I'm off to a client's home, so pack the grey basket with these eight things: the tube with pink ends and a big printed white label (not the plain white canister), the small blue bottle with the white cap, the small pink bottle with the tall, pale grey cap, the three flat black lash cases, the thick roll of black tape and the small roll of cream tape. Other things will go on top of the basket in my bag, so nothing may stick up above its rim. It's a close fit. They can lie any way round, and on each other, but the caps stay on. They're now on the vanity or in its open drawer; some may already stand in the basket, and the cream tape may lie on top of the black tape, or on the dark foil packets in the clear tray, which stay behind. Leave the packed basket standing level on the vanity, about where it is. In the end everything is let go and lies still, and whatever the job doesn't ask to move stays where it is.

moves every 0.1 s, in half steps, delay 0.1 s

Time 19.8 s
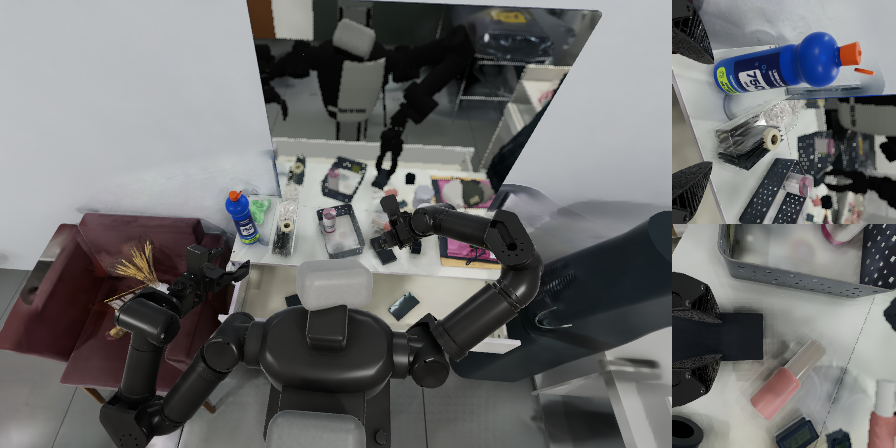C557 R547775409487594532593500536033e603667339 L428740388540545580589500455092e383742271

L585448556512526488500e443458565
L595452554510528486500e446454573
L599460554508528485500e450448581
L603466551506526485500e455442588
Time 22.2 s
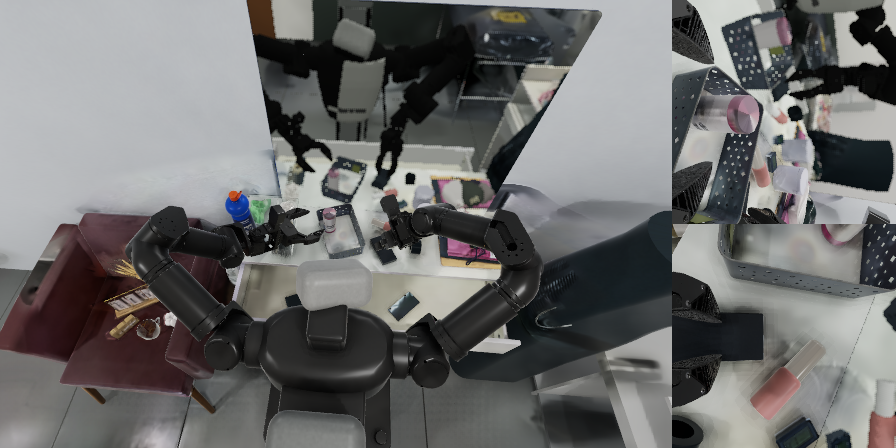C557 R547775409487594532593500536033e603667339 L489757427578530555558499419092e390679355

L498504500
hold
hold
hold
R500500500500500500540 L505502505500500502476
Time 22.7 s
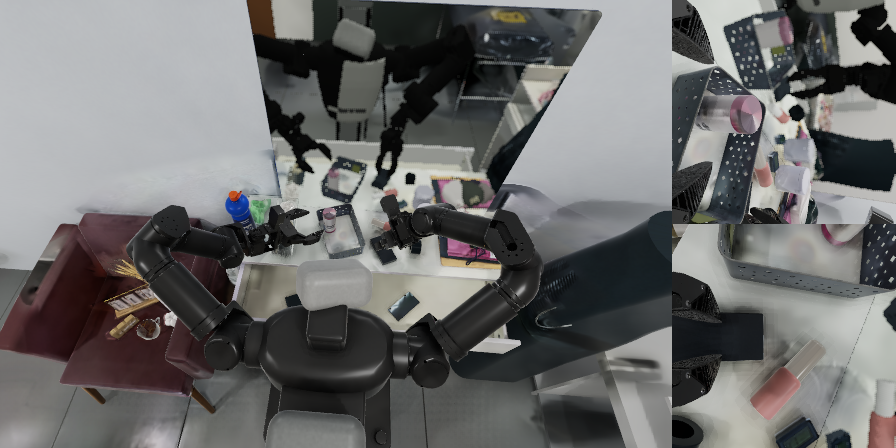C557 R547775409487594532593500536033e603667339 L489757427577531555558499419092e391678356

R500500500500500500540 L513502508500500502476
R500500500500500500530 L518502509500500500480
R500500500500500500513 L515502506500500500492
L513504508
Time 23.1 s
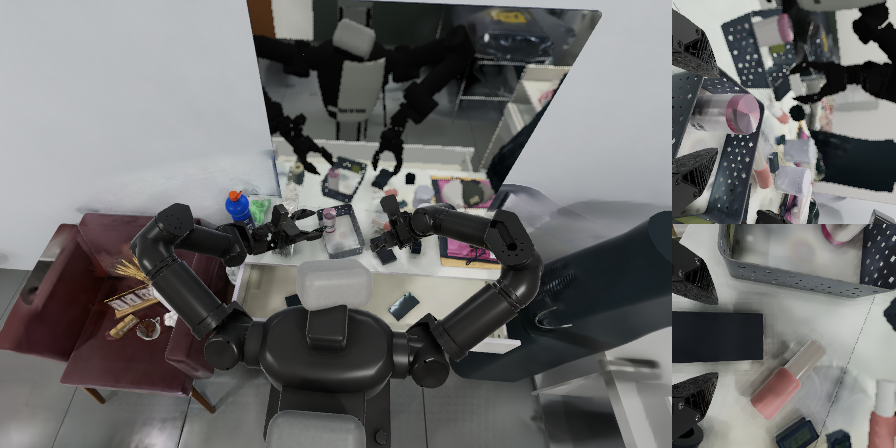C557 R547775409487594532593500536072e603667339 L492758428577531555558500419068e394679358

L516502510
L516504510
L515502508
L513504508
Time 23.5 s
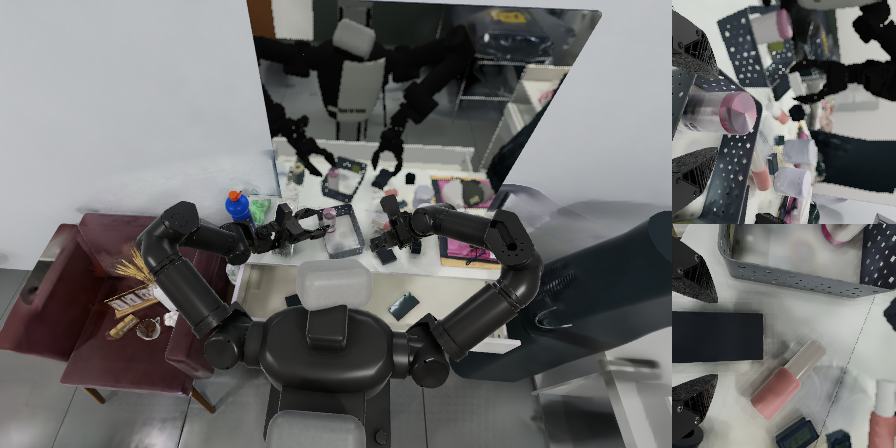C557 R547775409487594532593500536072e603667339 L494759430577531555558500419068e396679360

L511502508
L509502509
L509502507
L509502507
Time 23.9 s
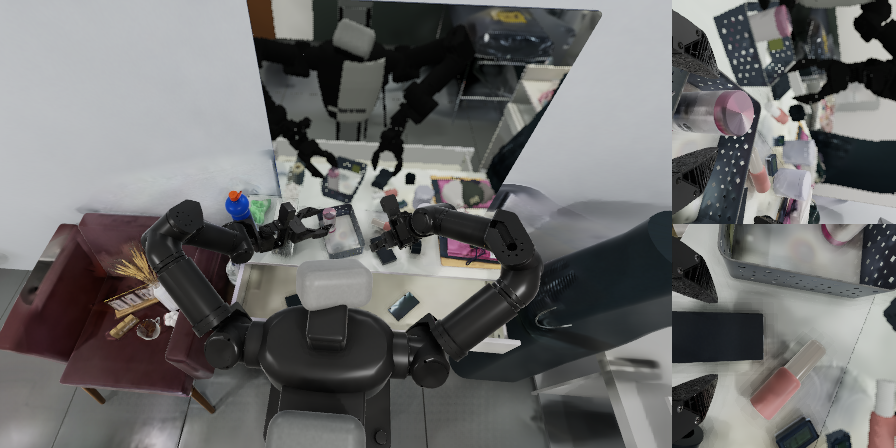C557 R547775409487594532593500536072e603667339 L496760431577531555558500419068e398680362

L509502505
L507500505
L505500505
L505502505
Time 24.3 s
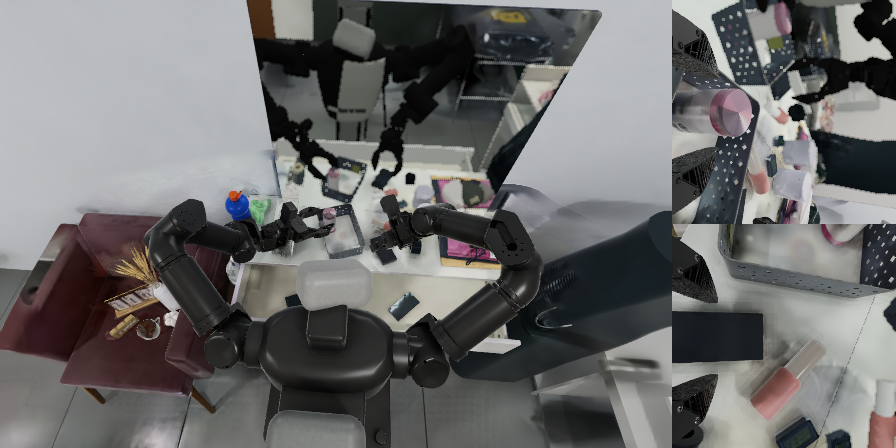C557 R547775409487594532593500536072e603667339 L497760432577531555558500419068e399681363

L507502505
L509502505
L509500505
L507500503
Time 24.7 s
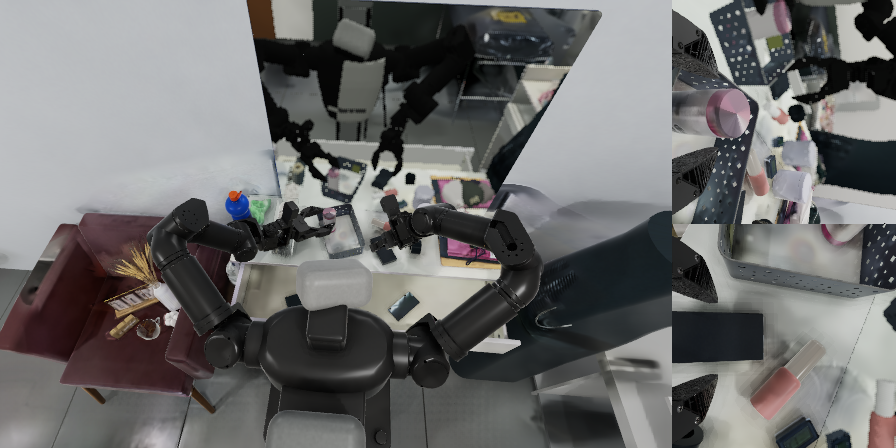C557 R547775409487594532593500536072e603667339 L499761433577531555558500419068e400681364

L507500505
L507502505
L507502505
L505500503
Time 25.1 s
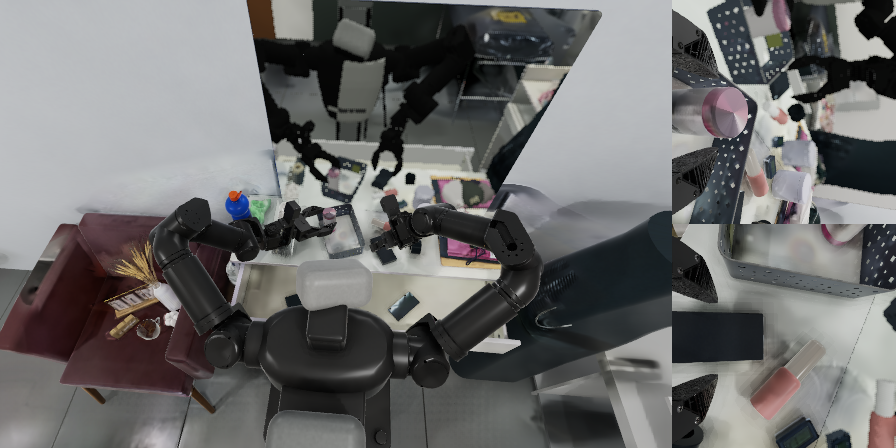C557 R547775409487594532593500536072e603667339 L500761434577531555558500419068e401681365

hold
hold
hold
L500500502500500500466
L500500502500500500466
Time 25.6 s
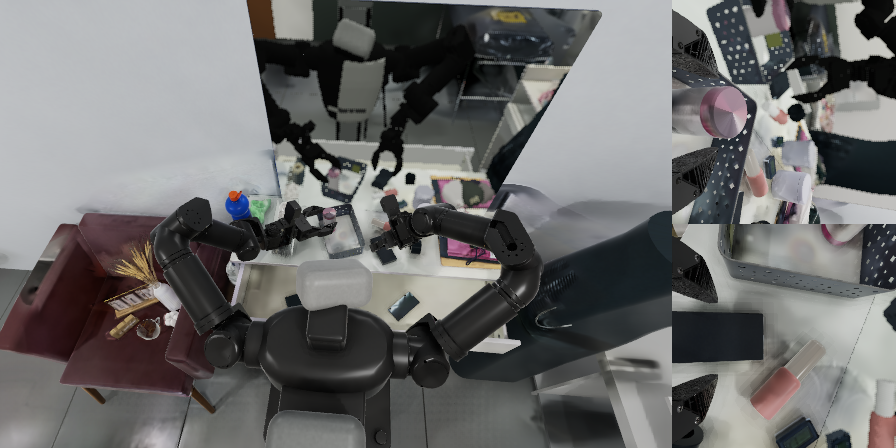C557 R547775409487594532593500536072e603667339 L500761434577531555558500419061e401681365

L500500500500500500474
L500500498500500500489
L500500498500500500490
L500500498500500500490
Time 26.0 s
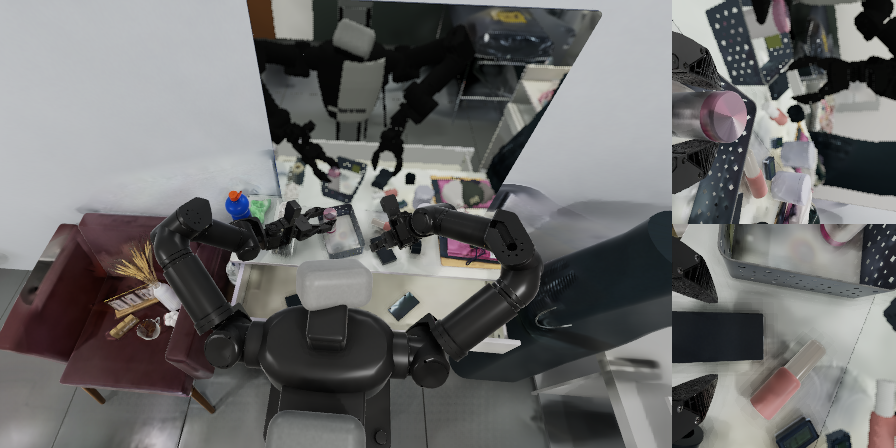C557 R547775409487594532593500536072e603667339 L500761434577531556558500419045e400679363

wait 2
L500452500
L500404500
L487374492
L470380478
L446400466
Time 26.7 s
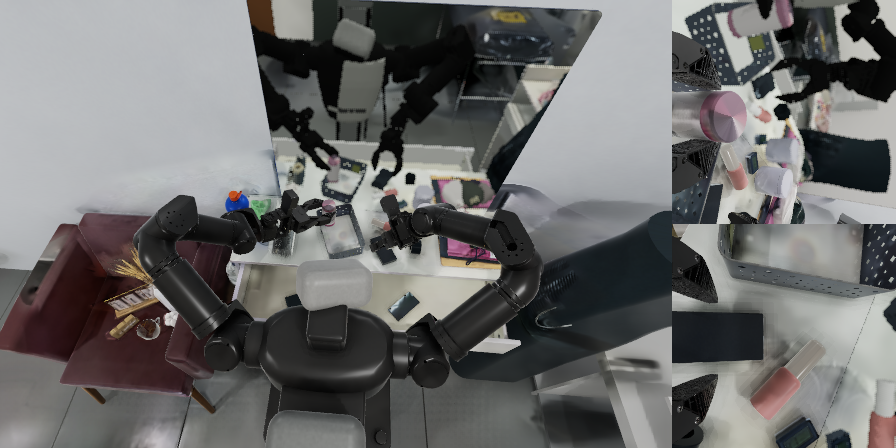C557 R547775409487594532593500536072e603667339 L497742432577532555558500419045e394670352

L432410454
L426418451
L426416451
L426416451
